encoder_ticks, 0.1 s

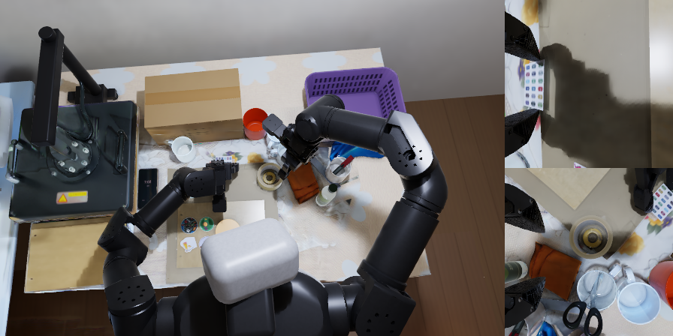R joints -117 -31 129 -97 -135 58 -23, 407 -165 173, 0 0 -100, 64 -77 0, 60. L joints -39 27 -57 -87 -85 -38 -63, 493 72 12, 44 -3 -90, 7 100 0, 63. Camera 77 -13 1296, 29 -2 -96, -9 -100 -1
715,1692,3519,950,511,2707,1785,60,1602,2357,1395,1055,1081,1617,1336,63

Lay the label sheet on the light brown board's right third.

715,1692,3519,950,511,2707,1785,60,1601,2361,1398,1041,1093,1614,1322,55
